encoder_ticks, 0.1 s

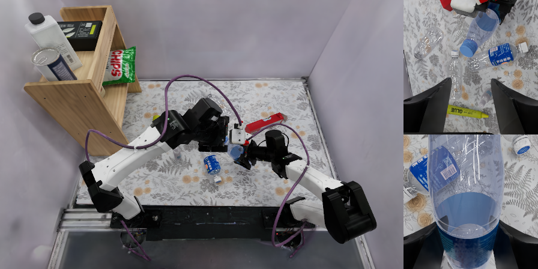R joints 20 68 26 5 -41 -30, 245 -112 91, 34 82 -47, 94 -35 6, 54. L joints -58 88 101 -62 4 43, 216 -11 294, 29 -58 -76, -91 7 -40, 57. Camera -167 29 961, 51 1 -86, 0 -100 -1
2274,2826,2341,2102,1583,1702,54,1392,3054,3199,1343,2099,2536,57

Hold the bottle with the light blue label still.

2215,2829,2240,2407,1373,1665,13,1311,3196,3433,1098,2038,2725,56
